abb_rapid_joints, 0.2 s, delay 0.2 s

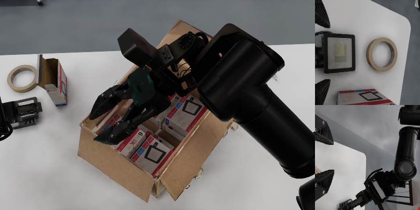R joints -50 -24 39 -104 -18 55 73, 423 78 277, -20 83 -52, 98 14 -15, 50. L joints -57 43 -59 -68 94 45 36, 619 334 44, 51 6 -86, 11 -99 0, 94. Camera 156 -13 838, 48 -7 -88, -14 -99 0
T_ROB_R: MoveAbsJ [-50.0,-23.6,38.6,-103.8,-18.3,54.6,73.3], vmax, fine, tool0;
T_ROB_R: g_MoveTo 49.8;
T_ROB_L: MoveAbsJ [-57.1,43.2,-59.2,-67.8,94.2,45.0,35.7], vmax, fine, tool0;
T_ROB_L: g_MoveTo 94.0;

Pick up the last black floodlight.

T_ROB_R: g_MoveTo 49.6;
T_ROB_L: MoveAbsJ [-57.7,41.6,-60.2,-64.5,92.2,44.4,33.3], vmax, fine, tool0;
T_ROB_L: g_MoveTo 93.9;
